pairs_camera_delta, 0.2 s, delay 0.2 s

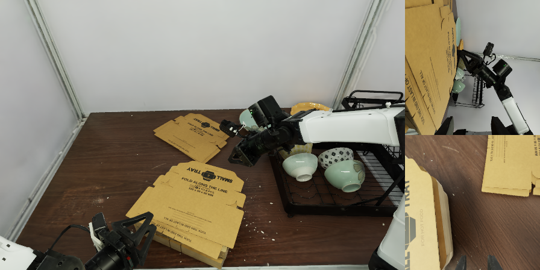R 95 68 748, -55 39 74, 55 -49 67, 23. L -114 189 521, 58 -48 66, -4 -83 -56, 40. Camera 654, -2 -76 -65

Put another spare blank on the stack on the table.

R: position x=-1 y=+7 z=+1 rotation rx=-1.0 ry=+0.4 rz=-1.1 grip=+1 | L: position x=+19 y=+76 z=+9 rotation rx=+1.2 ry=+0.1 rz=+1.3 grip=+1
